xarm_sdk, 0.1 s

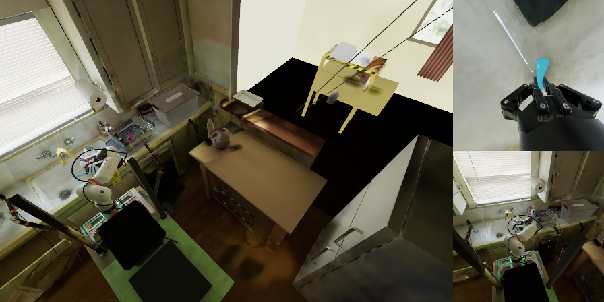R 675 -33 -163, 20 43 -88, -92 40 -1, 16. Camera -1226 -92 1649, 43 -48 -77, -74 -67 0
arm.set_servo_cartesian([674.7, -33.5, -162.8, -179.4, 28.5, -113.4])
arm.set_gripper_position(164)

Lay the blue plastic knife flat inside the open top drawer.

arm.set_servo_cartesian([672.9, -33.2, -161.8, -179.8, 28.5, -113.9])
arm.set_gripper_position(0)
